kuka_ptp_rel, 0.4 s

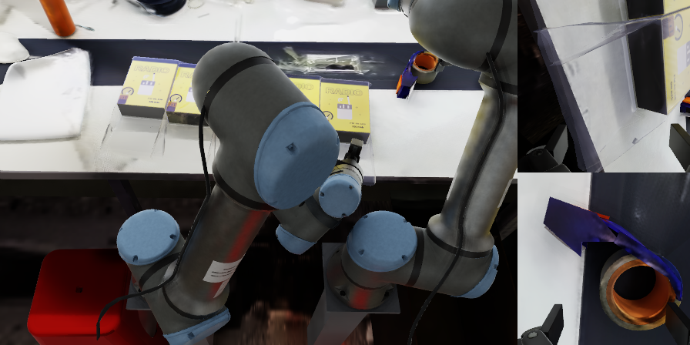R joints -102 -121 -88 -61 90 -109, 622 -483 88, 0 0 -100, 99 11 0, 88. L joints -146 -115 -141 26 115 -117, 270 -213 65, 68 -24 -69, 65 -24 72, 87. Camera -330 9 997, 53 0 -85, 1 -100 0

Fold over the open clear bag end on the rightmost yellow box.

R: PTP_REL {A1 -0.06, A2 -0.04, A3 -0.58, A4 0.59, A5 0.00, A6 -0.13}
R: GRIP(44.8)
L: PTP_REL {A1 0.27, A2 -3.26, A3 -0.30, A4 3.65, A5 -0.16, A6 0.21}
